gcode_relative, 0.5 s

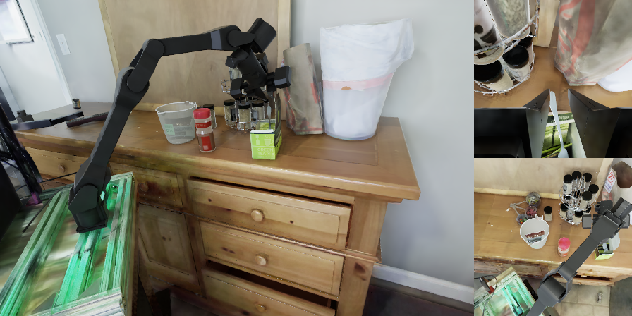R 549 150 145, 56 38 -74, 73 -65 22, 23. Camera 221 -600 344, 24 86 -45, 95 -30 -8

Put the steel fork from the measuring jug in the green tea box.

G91 G1 X-67.0 Y-19.6 Z74.2 A7.1 B4.8 C-8.9 S72.3
